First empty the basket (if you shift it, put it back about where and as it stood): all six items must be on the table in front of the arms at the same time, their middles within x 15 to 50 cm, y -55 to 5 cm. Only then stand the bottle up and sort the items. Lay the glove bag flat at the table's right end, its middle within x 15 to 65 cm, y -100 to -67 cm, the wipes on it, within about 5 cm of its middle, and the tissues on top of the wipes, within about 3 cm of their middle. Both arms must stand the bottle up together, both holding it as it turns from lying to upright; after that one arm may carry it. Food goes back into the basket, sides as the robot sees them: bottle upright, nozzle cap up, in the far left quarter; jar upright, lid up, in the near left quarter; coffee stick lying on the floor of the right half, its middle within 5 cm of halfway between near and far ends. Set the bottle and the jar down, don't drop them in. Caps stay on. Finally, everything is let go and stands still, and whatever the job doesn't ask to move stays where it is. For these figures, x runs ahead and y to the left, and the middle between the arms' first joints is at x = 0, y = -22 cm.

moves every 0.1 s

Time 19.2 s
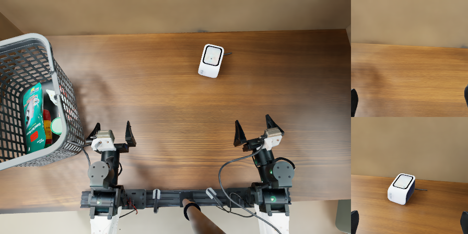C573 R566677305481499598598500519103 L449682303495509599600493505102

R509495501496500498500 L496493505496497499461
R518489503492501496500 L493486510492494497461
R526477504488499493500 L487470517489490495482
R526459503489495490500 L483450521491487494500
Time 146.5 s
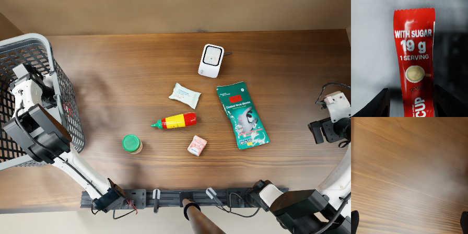C573 R625673303514587547590469532103 L380722339496598521593496536040

L502509498498500498495
L502509498498500498495
L503508498499500498495
L503508498499500498495
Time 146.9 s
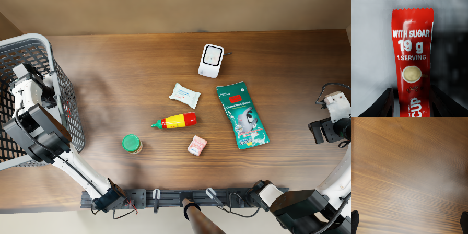C573 R625673303514587547590469532103 L380722339495598521593497536034

L504508498499500497495
L504508498499500497495
L504508499499500497495
L504508498499500497495
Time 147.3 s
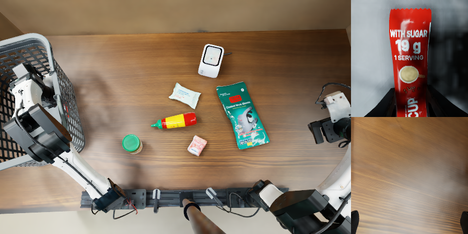C573 R625673303514587547590469532103 L380722339495598521593497536028

L504508498499500497495
L504508498499500497495
L504508498499500497495
L504508498499500497508
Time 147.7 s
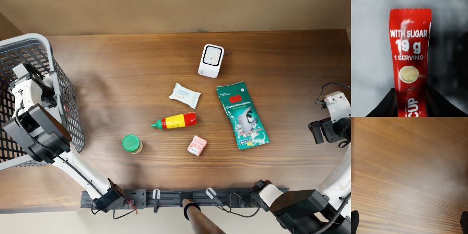C573 R625673303514587547590469532103 L380722339495598521593497536027

L504494498
L503481497
L496463497
L485446499
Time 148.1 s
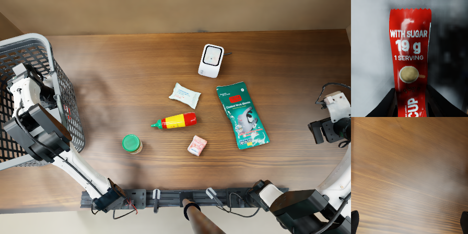C573 R625673303514587547590469532103 L383720336503599514593493536027

L474436504506500505500
L470435504507500507500
L474454500506500506500
L480472499505500505500
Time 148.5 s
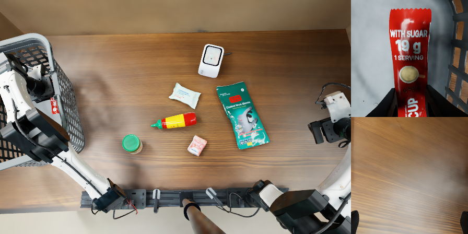C573 R625673303514587547590469532103 L378706338501598517593493536027

L488483498503500504500
L490485499503500504500
L490482499503500504500
L490482499503500504500
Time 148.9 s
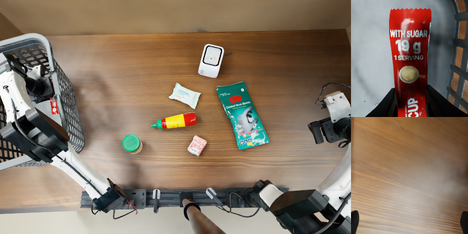C573 R625673303514587547590469532103 L378706338501599517593493536027

L490482499503500504500
L492486499503500504500
L496488499502500503500
L498489500502500503500
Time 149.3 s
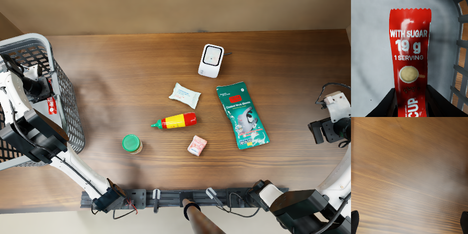C573 R625673303514587547590469532103 L376705337500598518593494536027

L499489500
L499490500
L499493500
hold
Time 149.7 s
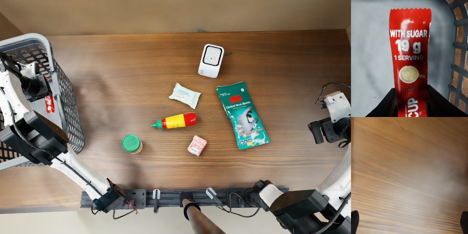C573 R625673303514587547590469532103 L375701338497598521593495536027

L501504499
L501506499
L501505499
L501504499
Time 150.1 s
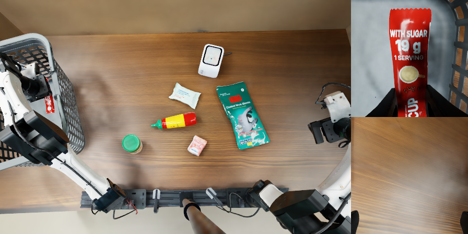C573 R625673303514587547590469532103 L375702337497598520593496536027

L501503499
L501502500
hold
hold
L501488501
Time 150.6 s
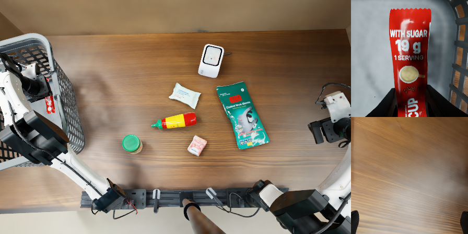C573 R625673303514587547590469532103 L376702337497598520593495536027

L502474501500501500500
L500452504503502503500
L498440508506502506500
L499436507509503508500
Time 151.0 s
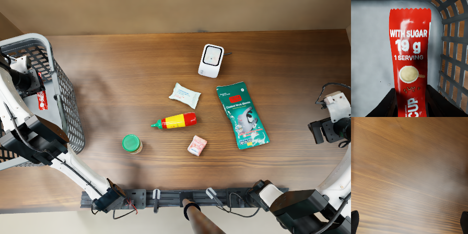C573 R625673303514587547590469532103 L376689336496598521593496535027

L500437508511503510500
L507438506513504511500
L513430505515504513500
L526426505516506513500
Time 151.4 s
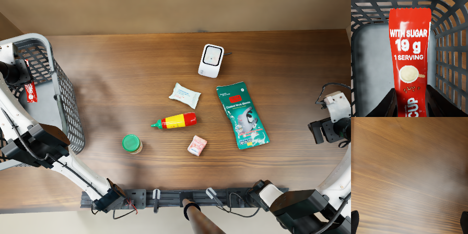C573 R625673303514587547590469532103 L376671338487594532594502534027

L535428505514506511500
L542448504509506506500
L543468503504505502500
L543479501501504499500
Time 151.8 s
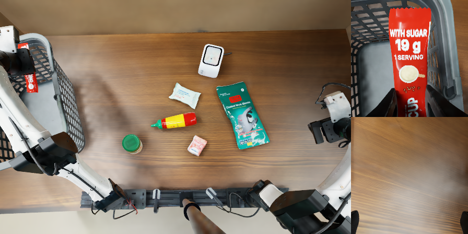C573 R625673303514587547590469532103 L389651339482587545596507526027

L545488499498503497500
L546492499497503496500
L546493499497503496500
L531493499
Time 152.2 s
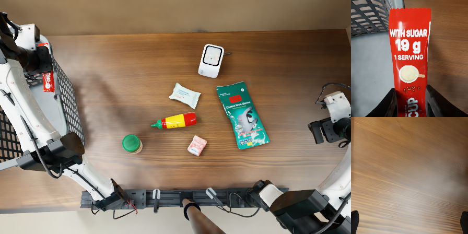C573 R625673303514587547590469532103 L404651339488590541598504520027

L530499498497500497500
L533506497494500496500
L542513496491502495500
L531510497493501496500
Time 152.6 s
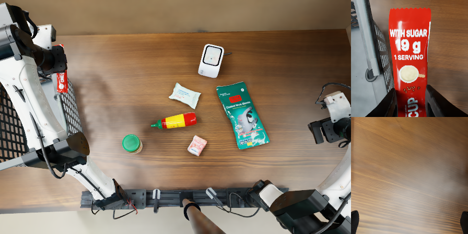C573 R625673303514587547590469532103 L414653339493593535598501517027

L528515496492500497500
L528520495491500497500
L535526496489501496500
L525517498493501497500
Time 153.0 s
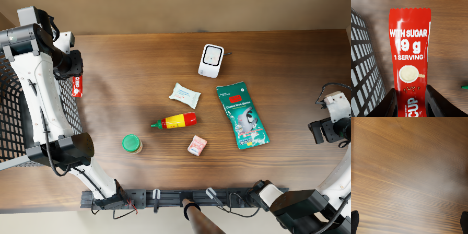C573 R625673303514587547590469532103 L422660338497597526599499515027

L522517499495500499500
L522523499496500500500
L529530497495501499500
L522520496496500499500
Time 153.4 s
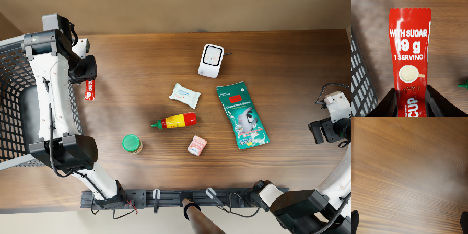C573 R625673303514587547590469532103 L430668338498598520599499513027

L519520496
L519523498501500501500
L524530496
L519521495
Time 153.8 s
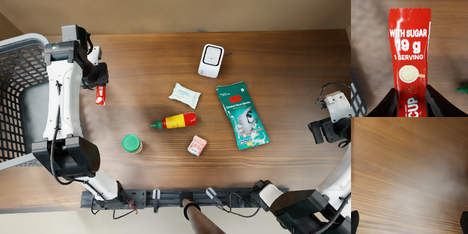C573 R625673303514587547590469532103 L436677338498598520599499512027

L518522495498500500500
L518526498
L523532497500501501500
L518523496
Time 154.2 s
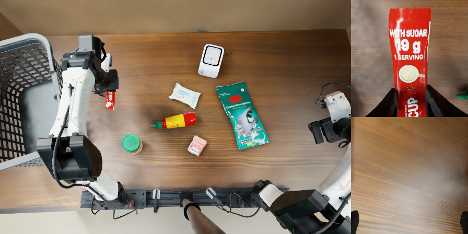C573 R625673303514587547590469532103 L443689337499598519600499510027

L517523495
L518525498500500501500
L523532496
L518523496
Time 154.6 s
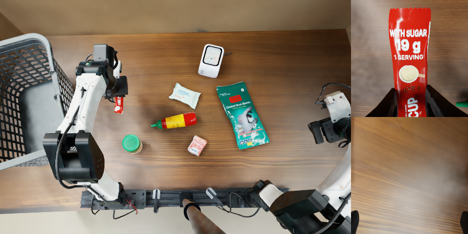C573 R625673303514587547590469532103 L448698337498598520600500508027

L517524496498500500500
L517529499499500500500
L522538496498501501500
L517530495497501501500
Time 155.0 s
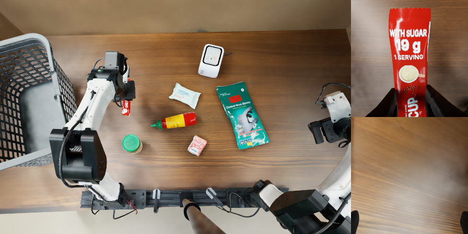C573 R625673303514587547590469532103 L454705337499598522600500506027

L516533494496500501500
L516538496496500501500
L517543494495500501500
L514543492494500501500
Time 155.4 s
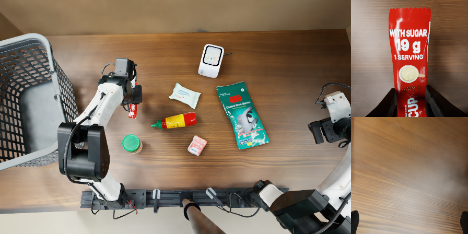C573 R625673303514587547590469532103 L459714337499597523600500505027

L509537494495500501500
L506532495495500501500
L505525494495500501500
L504523494495500501500
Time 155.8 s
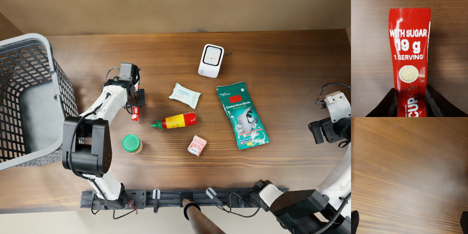C573 R625673303514587547590469532103 L460720337499597522600500505027

L504522495496500501500
L503523495496500501500
L503524493495500501500
L503523494495500501500
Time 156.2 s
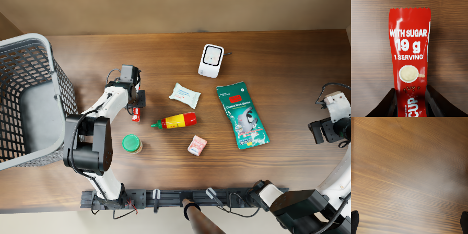C573 R625673303514587547590469532103 L460723337499597523600500505027

L503522494496500501500
L503521494496500501500
L503518493495500501500
L503516494495500502500
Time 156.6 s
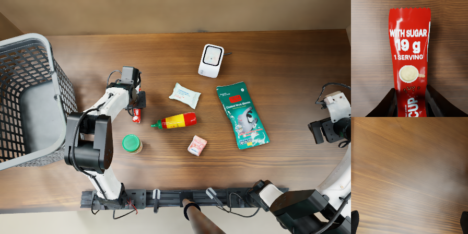C573 R625673303514587547590469532103 L460725337499597522600500505027

L503514495496500501500
L503513495496500501500
L503513495496500501500
L503513495496500501500
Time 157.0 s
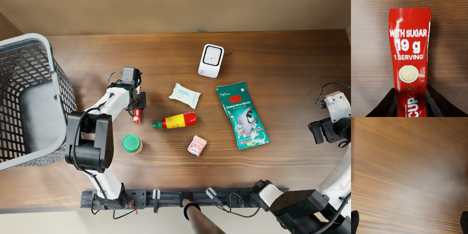C573 R625673303514587547590469532103 L460727336499598521600500505027

L502510496497499501500
L501505498
hold
hold
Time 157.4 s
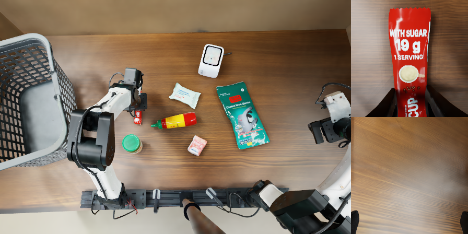C573 R625673303514587547590469532103 L460728335498598519600501506027

hold
hold
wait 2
R500500500500500500489 L500500500500501500526
R500500500500500500489 L500500500500501500526
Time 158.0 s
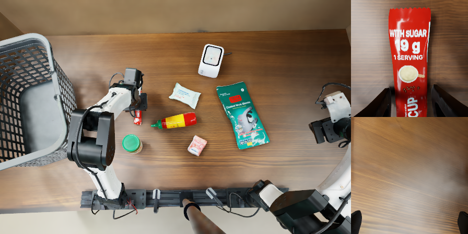C573 R625673303514587547590469532095 L460729335498598519600501506045

R500500500500500500495 L500500500500501500513
hold
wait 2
R489506501498496500500 L500486499
R479511503497492500500 L500473497
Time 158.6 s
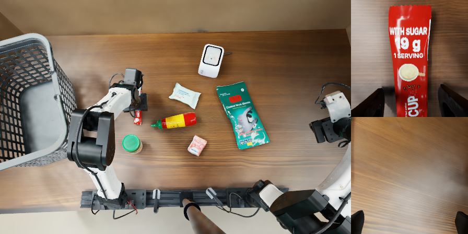C573 R624673303513587547590469532092 L460729335498598518600501506052

R467517503495488501500 L503460497501499495520
R462519502494486500500 L507446503506497491520
R469515500495488499500 L509447508509497489509
R469515499494488499500 L510452507509495485500
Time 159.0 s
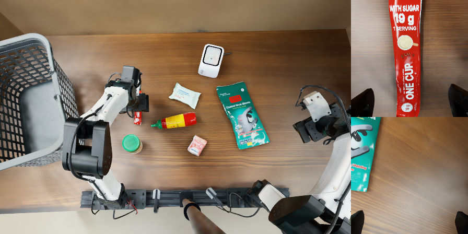C573 R612679305504590544584473547092 L462719330502599515600497506071

R466516500494488498500 L512458501506494482500
R466516500494488499500 L510462498505493481500
R466515499494488498500 L510463498505492480500
R465514500493488498500 L510466496505492479500
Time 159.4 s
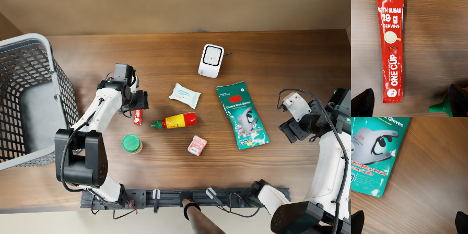C573 R600683307498592539575475562092 L465711329516597518598482510071

R466513499494489498500 L510471493504493480500
R465512499494490498500 L509475490503493479500
R464513499493490497500 L510476491504493479500
R466512499494491497500 L509477493505494479500
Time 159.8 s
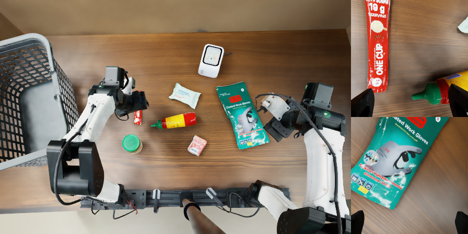C573 R588686309494594535564477573092 L466707327529593520593467516071

R467512498493492497500 L509477495506494479500
R465513499492491497500 L509477495506494478500
R467513499492492497500 L508478495506494479500
R468513501493492497500 L509478494506494479500
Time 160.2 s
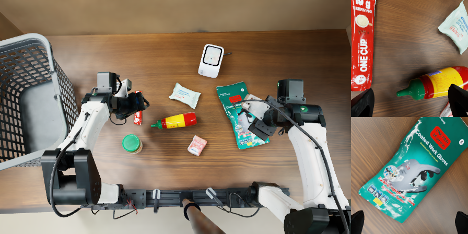C573 R573689309491596527551481584092 L468704325545585528584449519071

R467510503494491496500 L509479494506494478500
R468509504494492496500 L508480494505495479500
R467506507495491496500 L507480494505495479500
R466503509496491496500 L507479495506495479500
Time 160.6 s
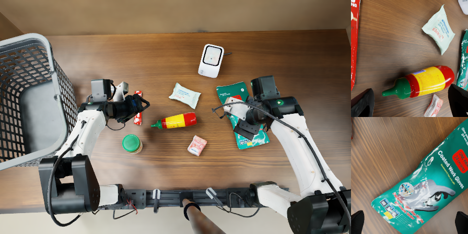C573 R562693309490598519539486591092 L470703324556576533574436521071

R467502509497491497500 L507479494506495480500
R467503509497491497500 L507479493506495479500
R465504509497490496500 L507479493506495478500
R466504509497491496500 L506479492505495479500
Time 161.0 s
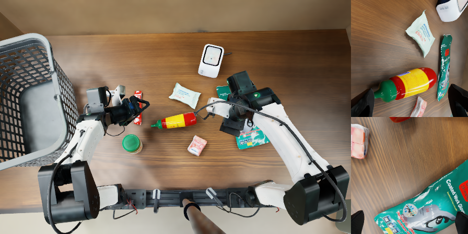C573 R547695311490599512524490597092 L471701323566561543559422520071

R466506508497490496500 L507479491504495478500
R465507509497490496500 L507479491505495478500
R466507509497490496500 L506480490504496479500
R465509509497490496500 L506481489502497479500
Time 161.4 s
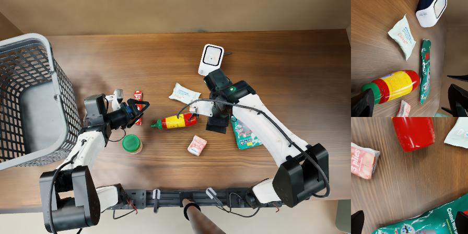C573 R536698313492599507512494599092 L473698322572547551546413516071

R464511509498489496500 L506481489503497478500
R467511508498489496500 L505482489503497479500
R469512507498489496500 L505484486501497479500
R473511508499490496500 L505485486500497481500
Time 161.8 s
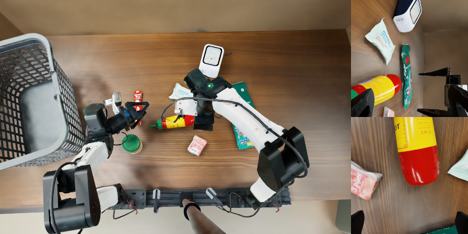C573 R523703315494600502499497600092 L474693321576526559528404506071

R475511508499490496500 L504489487497498483500
R480509506499491496500 L503494489495498485500
R488506505500494497500 L502498492494499488500
R490505505501495497500 L502499493495500490500
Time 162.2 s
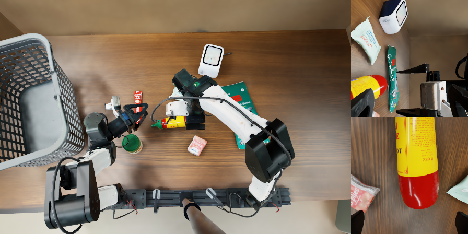C573 R517706315496600500492500600092 L475691319577516562516401505071

R490504505501495497500 L501498494497500492500
R490505505500495497500 L501497494498500493500
R491506504500495497500 L501498494498500494500
R492505504500496498500 L501498495498500494500
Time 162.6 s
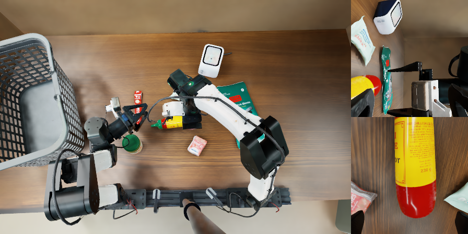C573 R514707316497600500488500599092 L475690319576511564511401504071

R491505504500495498500 L501499495498500494500
R491504504500495498500 L501499495498500495500
R493504503500496498500 L501499496498501496500
R496503503500497498500 L501499497499501497500
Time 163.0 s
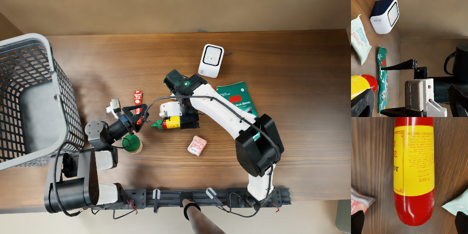C573 R512708316498600499485501599092 L475690318576508564507400504071

R498502503501498498500 L501499497
R498502503 L501499497
R498502502 L501498497
R499502502 L501498497
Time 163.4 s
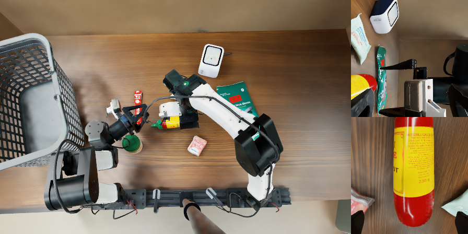C573 R511708316498600499485501599092 L475690318576508564506400505071

R499501502 L501498497
R500501502 L501498498
L500497499
L500498500
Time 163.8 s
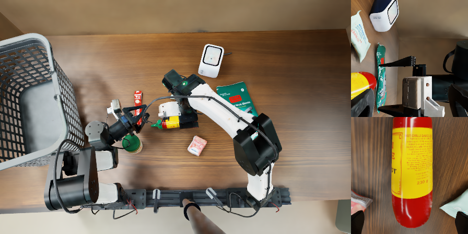C573 R511709317499600500484500599092 L475690317577507563505400505071

L500498500
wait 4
R501510501
R502520502499500500500
R505530501
R509536497497500498500
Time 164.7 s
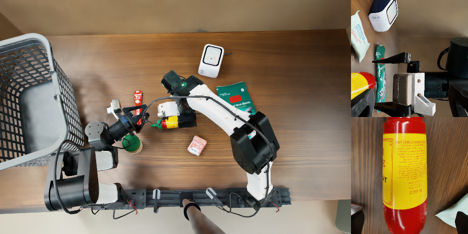C573 R510713319498600501483498598092 L475690317577507563505400505071

R510536494496500498500
R509533495496500498500
R509526495497501498500
R509521495497501499500
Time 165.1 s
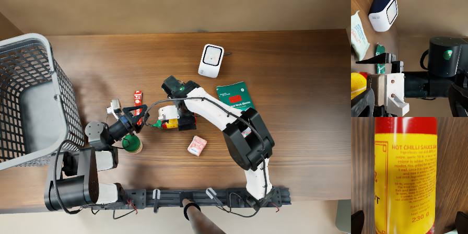C573 R510721318499600500482500598092 L475690317577507563505400505071

R509514495
R509511495
R509510495498502499494
R509509495498502499494
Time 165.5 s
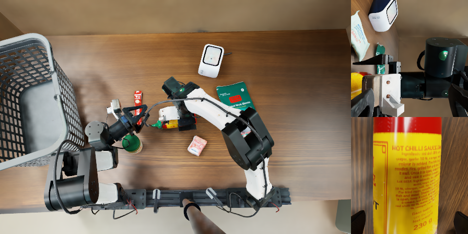C573 R510723318499600500481500598088 L475689317577507563505400505071

R509508496498502499489
R508508496498502499489
R506505497498502499489
R503503498499501500489
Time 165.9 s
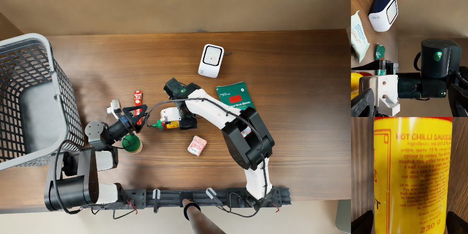C573 R512724317500600499482501598074 L475689317577507563505400505071

R502502499499501500489
R501501499499500500489
R500500500500500501489
R499500499500500501489
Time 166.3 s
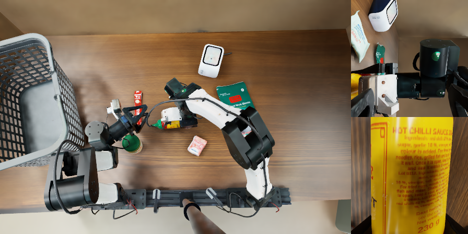C573 R512725317500600499483502598059 L475689317577507563505400505071

R499500499499500500489
R499500499499500500494
R499500499500500501494
R499489499500500501494
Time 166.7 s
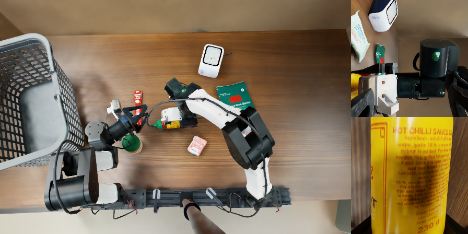C573 R512725317500600499483502598059 L475689317577507563505400505071

R499477499499500500504
R504460503500499502500
R507444513503499505500
R512435528507498510500
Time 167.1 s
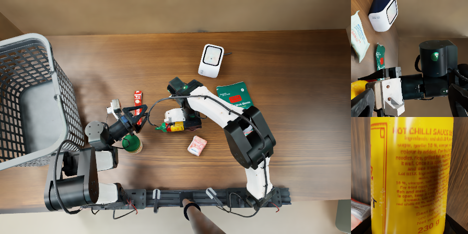C573 R518721314506599489484511598059 L475689317577507563505400505071

R520429535509497513500
R525429536509495514500
R527434534508493514500
R522442529508492513500
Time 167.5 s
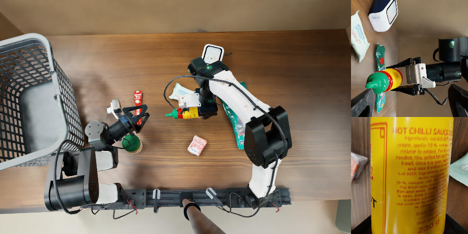C573 R530707323498599489485511598059 L475689317577507563505400505071

R516448524509491512500
R505457517509492510500
R496463511509494509500
R492467508509495507500
